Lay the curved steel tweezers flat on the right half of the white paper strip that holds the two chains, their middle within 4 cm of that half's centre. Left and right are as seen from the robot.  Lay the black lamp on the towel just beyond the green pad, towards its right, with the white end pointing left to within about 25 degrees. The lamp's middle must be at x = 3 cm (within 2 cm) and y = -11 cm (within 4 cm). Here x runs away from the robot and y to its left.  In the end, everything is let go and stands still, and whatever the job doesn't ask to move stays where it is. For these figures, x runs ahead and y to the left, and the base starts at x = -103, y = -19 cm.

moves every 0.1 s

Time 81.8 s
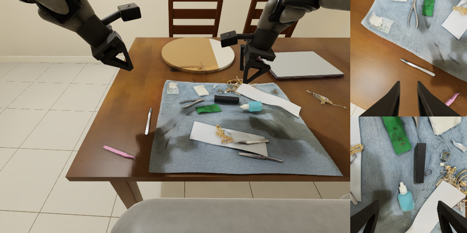C546 R551576366485599503513498599069e597514287 L467562355548586520540499408020e421502262

R500501499
hold
hold
hold
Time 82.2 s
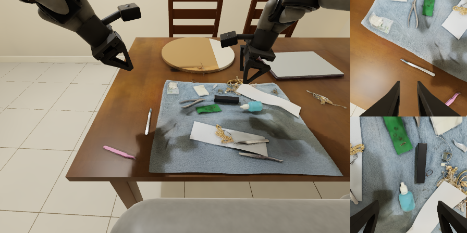C546 R551576366485599503513499599069e597514287 L467562355548586520540499408020e421502262

hold
hold
hold
hold
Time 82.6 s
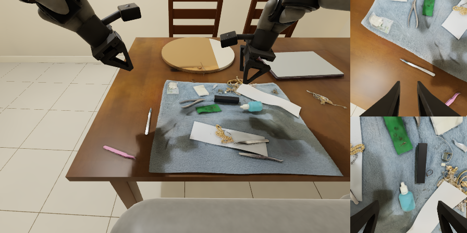C546 R551577366485599503513499599069e597514287 L467562355548586520540499408020e421502262

hold
hold
hold
hold
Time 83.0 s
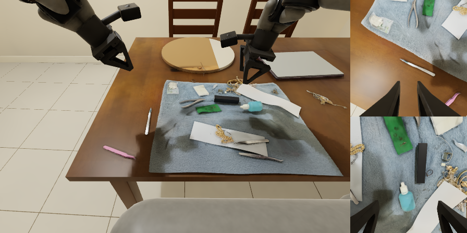C546 R551577366485599503513499599069e597514287 L467562355548586520540499408020e421502262

hold
hold
